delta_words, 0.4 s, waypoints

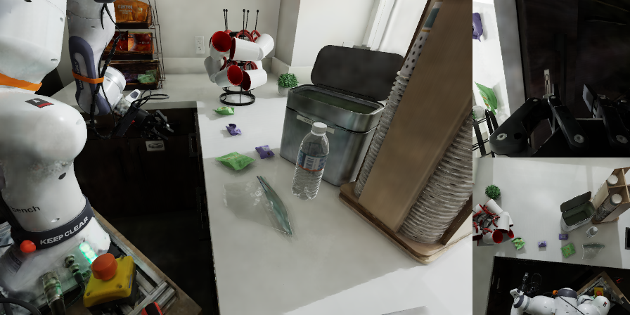R -277 456 871, 78 62 10, -62 79 -7, 40. Camera 411, 1 54 84, 100 -2 0

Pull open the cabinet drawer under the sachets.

R right 1 down 29 away 38 tipaway 1 ccw 3 tipright 8 close 1
